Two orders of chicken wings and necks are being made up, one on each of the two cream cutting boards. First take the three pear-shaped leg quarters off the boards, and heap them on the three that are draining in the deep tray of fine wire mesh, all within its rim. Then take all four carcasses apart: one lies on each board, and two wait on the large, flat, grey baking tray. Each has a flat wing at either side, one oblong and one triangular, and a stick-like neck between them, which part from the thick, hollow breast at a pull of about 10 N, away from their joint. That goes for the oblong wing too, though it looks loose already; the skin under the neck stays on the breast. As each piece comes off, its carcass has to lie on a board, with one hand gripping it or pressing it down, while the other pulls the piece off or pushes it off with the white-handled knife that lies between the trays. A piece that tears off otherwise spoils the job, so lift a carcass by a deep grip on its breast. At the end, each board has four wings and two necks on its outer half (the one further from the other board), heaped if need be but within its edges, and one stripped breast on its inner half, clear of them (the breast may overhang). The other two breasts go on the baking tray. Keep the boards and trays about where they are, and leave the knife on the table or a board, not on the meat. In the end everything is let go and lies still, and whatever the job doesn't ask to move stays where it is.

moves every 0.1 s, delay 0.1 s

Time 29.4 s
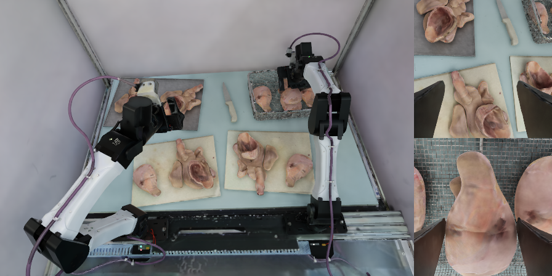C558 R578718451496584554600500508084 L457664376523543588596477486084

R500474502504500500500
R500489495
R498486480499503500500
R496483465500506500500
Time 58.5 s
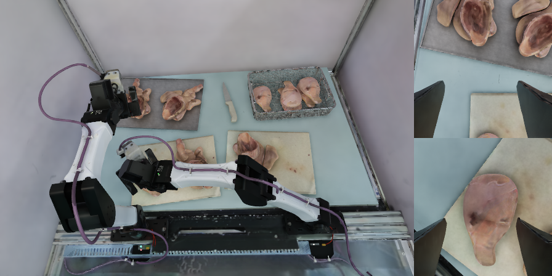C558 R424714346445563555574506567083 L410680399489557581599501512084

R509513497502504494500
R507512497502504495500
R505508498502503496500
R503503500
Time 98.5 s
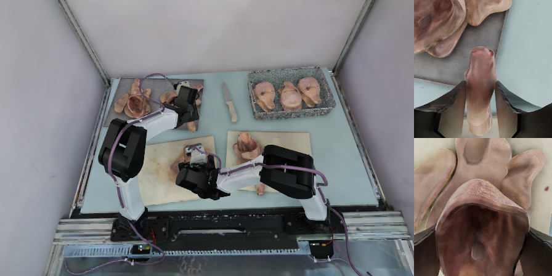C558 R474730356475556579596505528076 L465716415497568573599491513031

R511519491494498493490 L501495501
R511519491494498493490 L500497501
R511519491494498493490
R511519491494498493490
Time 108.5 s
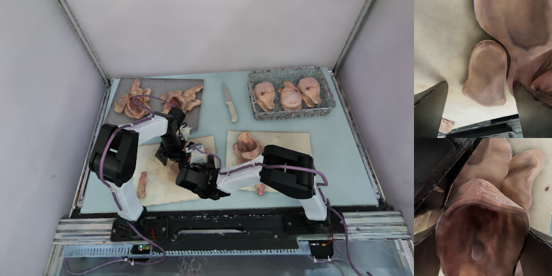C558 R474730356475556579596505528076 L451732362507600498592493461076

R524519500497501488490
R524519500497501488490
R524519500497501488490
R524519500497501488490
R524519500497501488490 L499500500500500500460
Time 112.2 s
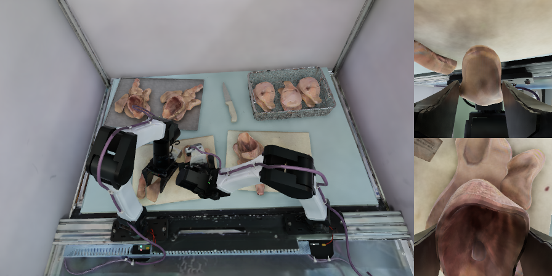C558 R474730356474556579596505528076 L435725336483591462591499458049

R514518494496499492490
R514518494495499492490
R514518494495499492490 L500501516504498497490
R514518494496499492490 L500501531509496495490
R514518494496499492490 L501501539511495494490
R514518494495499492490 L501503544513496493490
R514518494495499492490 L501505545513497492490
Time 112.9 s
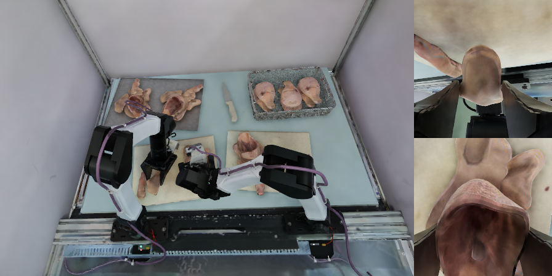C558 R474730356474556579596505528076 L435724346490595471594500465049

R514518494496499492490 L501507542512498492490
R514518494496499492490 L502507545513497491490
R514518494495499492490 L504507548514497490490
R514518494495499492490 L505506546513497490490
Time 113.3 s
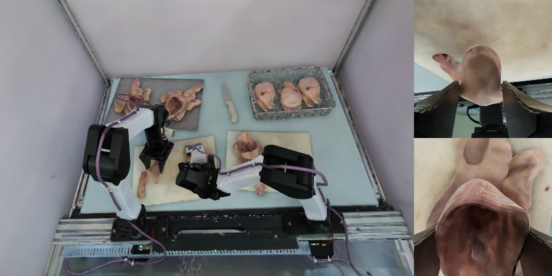C558 R474730356474556579596505528076 L433724358496598482596499472049

R514518494496499492490 L506509545513498490490
R514518494496499492490 L506511540513498491490
R514518494496499492490 L507512535512499491490
R514518494495499492490 L507511532511499492490
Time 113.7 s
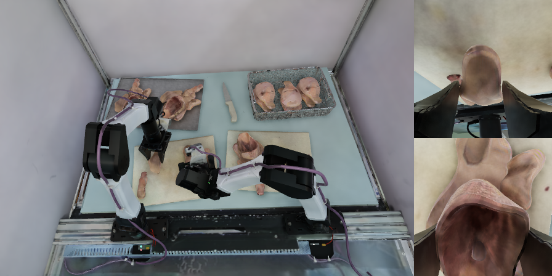C558 R474730356474556579596505528076 L433724367502600491597496476049

R514518494495499492490 L507509526509501494490
R514518494496499492490 L507512522507502495490
R514518494496499492490 L507513518505502496490
R514518494495499492490 L506515515504503496490
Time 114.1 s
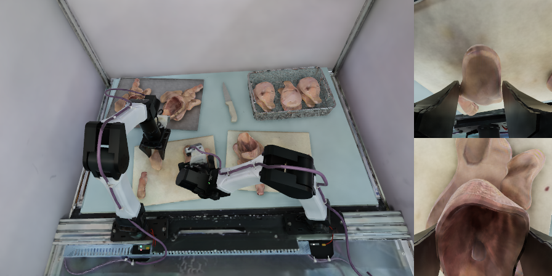C558 R474730356474556579596505528076 L433726371505600496597494478049

R514518494495499492490 L506515514504503496490
R514518494496499492490 L505515514504503496490
R514518494495499492490 L505515513504502497490
R514518494495499492490 L505515511503502497490
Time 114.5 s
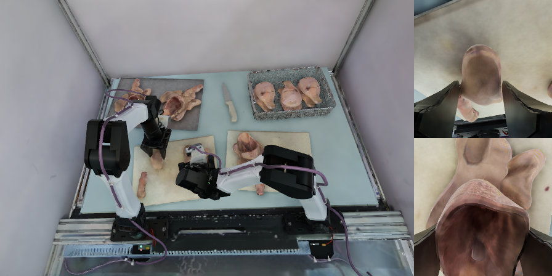C558 R474730356474556579596505528076 L433729372505600497597494478049

R514518494496499492490 L505513509503503497490
R514518494496499492490 L504510508503502497490
R514518494495499492490 L504509507503502497490
R514518494495499492490 L504508506503503497490
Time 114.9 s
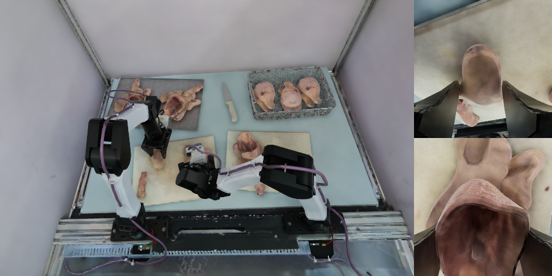C558 R474730356474556579596505528076 L433730374506600498597494478049

R514518494495499492490 L504508505502503497490
R514518494496499492490 L504508503501502498490
R514518494496499492490 L503507501500502498528
R514518494495499492490 L502504500500501499528
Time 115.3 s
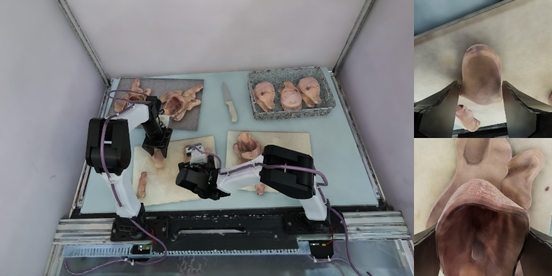C558 R474730356474556579596505528076 L434731375507600500597493477050

R514518494495499492490 L501501500500501500524
R514518494496499492490
R514518494495499492490
R514518494495499492490
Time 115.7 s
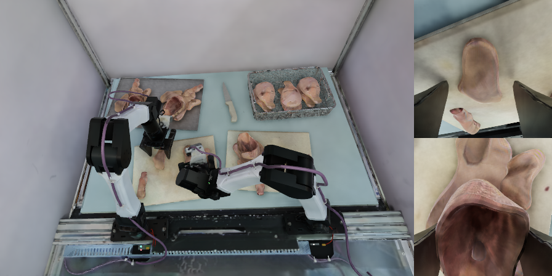C558 R474730356474556579596505528076 L434732375508600500597492476075

R514518494495499492490
R514518494496499492490
R514518494496499492490
R514518494495499492490
R514518494495499492490
R514518494496499492490
R514518494496499492490
R514518494495499492490
R514518494495499492490
R508517490494497494490 L499485500
R501517485493495497490 L500470500
R499516483492494497490 L500464500
R500517485492495497490 L500469501
R501517486492495497490 L500477499
R501517486492495497490 L515483499500504501500
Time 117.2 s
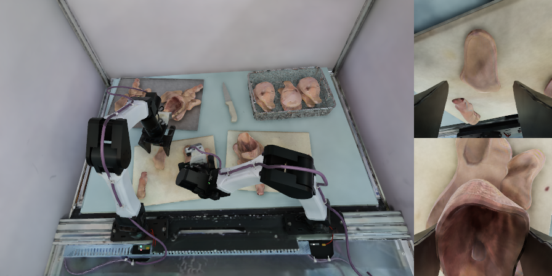C558 R474730356474556579596505528076 L434727376508600498597492476075

R501517486492495497490 L530484504500508502500
R501517486492495497490 L543484508500512503500
R501517486492495497490 L536490506499509503500
R501517486492495497490 L532496502496507504500
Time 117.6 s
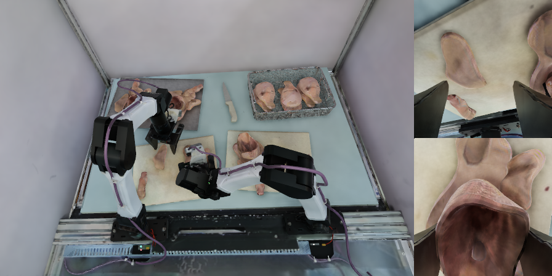C558 R474730356474556579596505528076 L446723378506600499592494462075

R501517486492495497490 L530497500494507506500
R501517486492495497490 L537495503495508506500
R501517486492495497490 L532494503496507505500
R501517486492495497490 L532494499496507505508
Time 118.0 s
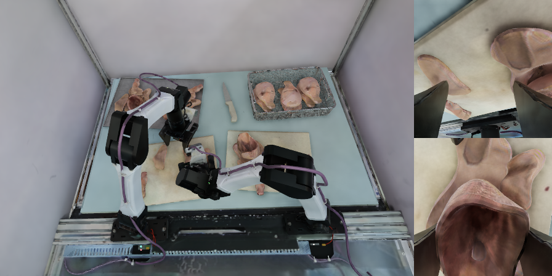C558 R474730356474556579596505528076 L458724380501600495588497452075

R501517486492495497490 L531493498495508506508
R501517486492495497490 L535493501495509506507
R501517486492495497490 L529494499495507505500
R501517486492495497490 L527495486494508506500
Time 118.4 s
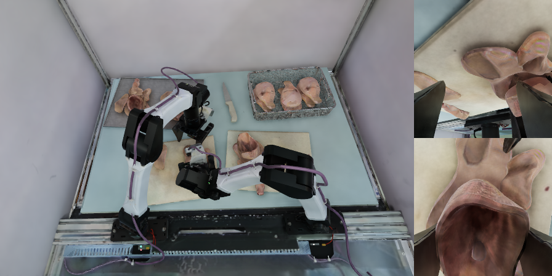C558 R474730356474556579596505528076 L470723382497600493582499443083

R501517486492495497490 L524494475493509507500
R501517486492495497490 L526493472494510508500
R501517486492495497490 L521494477495508506500
R501517486492495497490 L513503479496505505500
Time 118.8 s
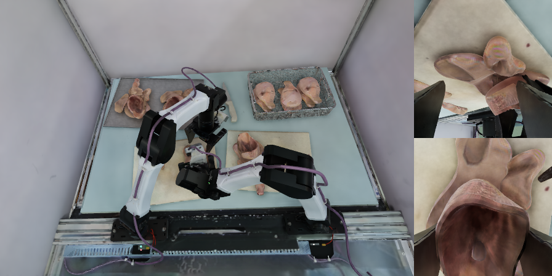C558 R474730356474556579596505528076 L480723376491599489574500433083

R501517486492495497490 L503509482497502504500
R501517486492495497490 L497513486497500504500
R501517486492495497490 L498512489498499503500
R501517486492495497490 L500510494
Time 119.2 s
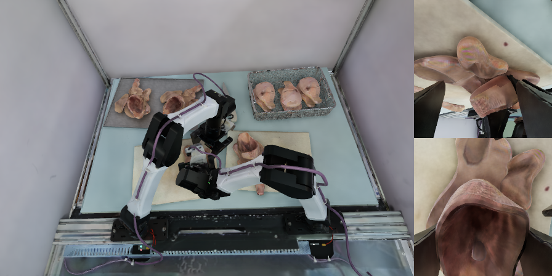C558 R474730356474556579596505528076 L480726371487598486572499430083

R501517486492495497490 L500511497
R501517486492495497490 L498512497
R501517486492495497490 L498510498
R501517486492495497490 L499508499
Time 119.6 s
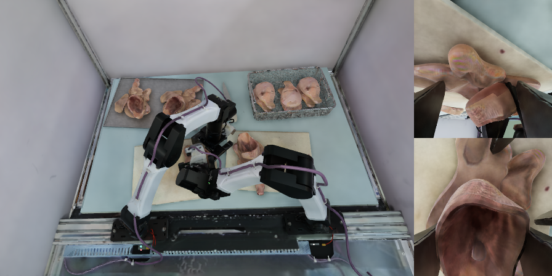C558 R474730356474556579596505528076 L480730370486598485571499430083

R501517486492495497490 L499508499
R501517486492495497490 L499508499
R501517486492495497490 L499505500
R501517486492495497490
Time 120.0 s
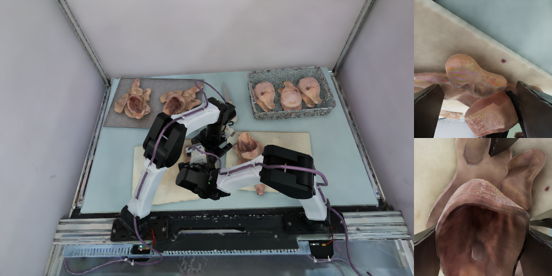C558 R474730356474556579596505528076 L480732369486598485571499430083

R501517486492495497490
R501517486492495497490
R501517486492495497490
R501517486492495497490
R501517486492495497490
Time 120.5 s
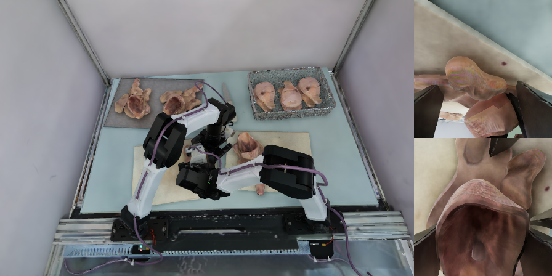C558 R474730356474556579596505528076 L480733369486598486572500430083

R501517486492495497490 L499498499
R501517486492495497490 L499498499
R501517486492495497490 L499498499
R501517486492495497490 L500498499
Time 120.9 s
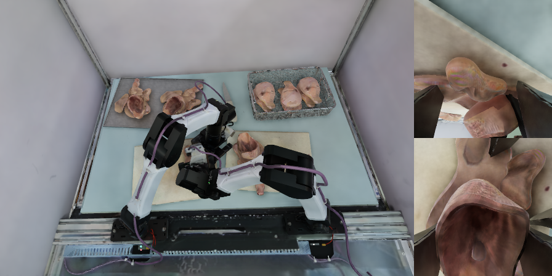C558 R474730356474556579596505528076 L480733369486598486572500431083

R501517486492495497490
R501517486492495497490
R501517486493495497490
R501517486493495497490 L499498500500501500460
R501517486492495497490 L499498500500501500460
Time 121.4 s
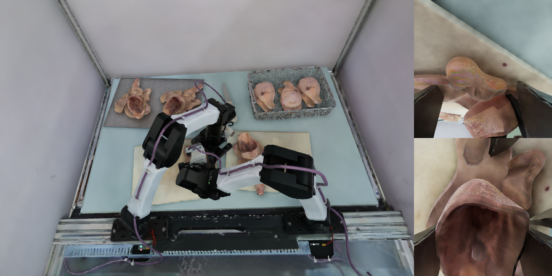C558 R474730356474556579596505528076 L479733370485598487572502431073

R501517486492495497490 L501499498499500499466
R501517486492496497490 L500500500499501499482
R501517486492496497490 L500500500499501499482
R501517486492496497490 L500500500499501499482
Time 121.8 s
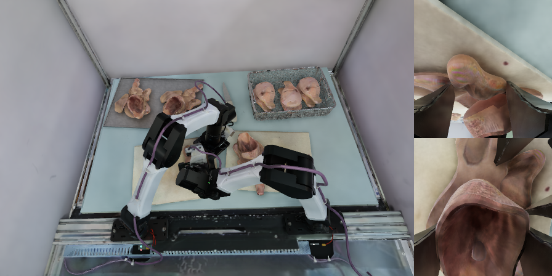C558 R474730356474556579596505528076 L480733369486598487573502431057

R499516484492495498490 L512500513505501494490
R496516482491494499490 L525500527511501489490
R490515477490492501490 L539499543517501483490
R484514472489490503490 L553497558523501478490
R479513468488489505490 L574495581533501469490
R474512464486487506490 L595492604543501460490
R494515480491493499490 L581488588537501466490
R513518495495499493490 L547486550521501481490
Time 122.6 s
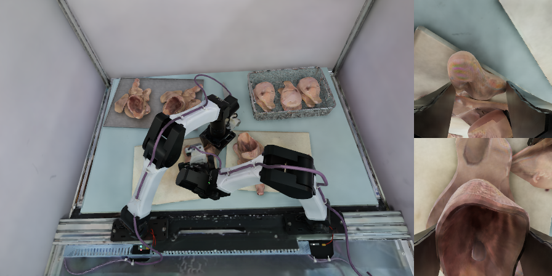C558 R474730356474556579596505528076 L492732383503600507573502431057

R512518494495499493490 L521489521508500492490
R512518493495499493490 L511492510504500496490
R510518492495498493490 L510493509503500497490
R510517492495498494490 L510494509503500497490
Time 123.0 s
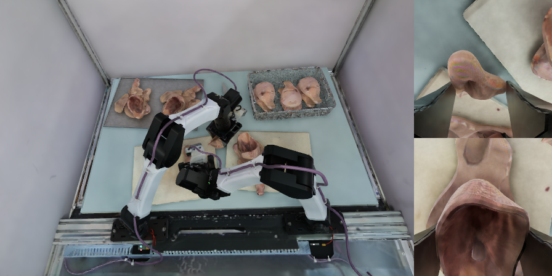C558 R474730356474556579596505528076 L498730390513598516572502431057

R510517492495498494490 L509494509503500497490
R510517492495498494490 L510494509503500497490
R510518492495498493490 L508496508503500498490
R511518492494498493490 L506499506
R510518492495498493490 L503503502
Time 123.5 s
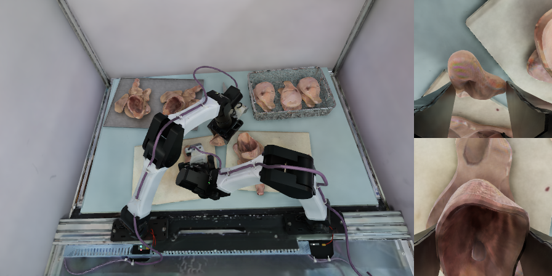C558 R474730356474556579596505528076 L499728392515597519572502431057

R510517492495498494490 L501504500
R510517492495498494490 L501503500
R510517492495498494490
R510518492495498494490
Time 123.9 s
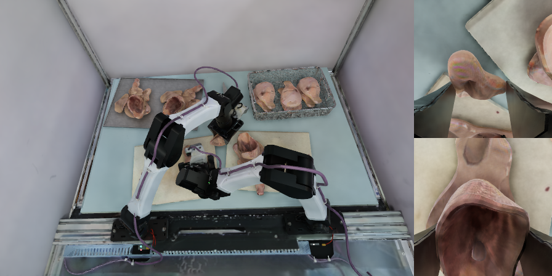C558 R474730356474556579596505528076 L500729392515597518572502431057

R510518492494498493490
R511518492494498493490 L486495496498496501490
R510518492495498493490 L472491492496492502490
R509517491495498494490 L460487487493489503490
R510517491495498494490 L462484488494489503490
R510517492495498494490 L459474488494487502490
R510517492495498494490 L457473485493487502490
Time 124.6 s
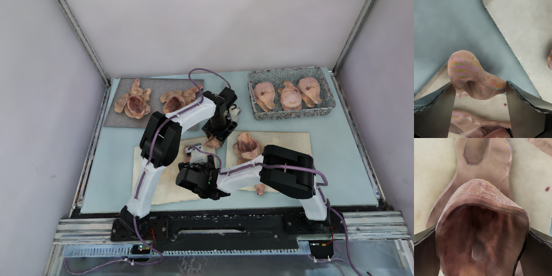C558 R474730356474556579596505528076 L492730390510598514577501436057

R510517492495498494490 L452472479492486503490
R510518492495498493490 L461475481493489502490
R510518492494498493490 L460476481493488502490
R510518492494498493490 L459479479492488502490
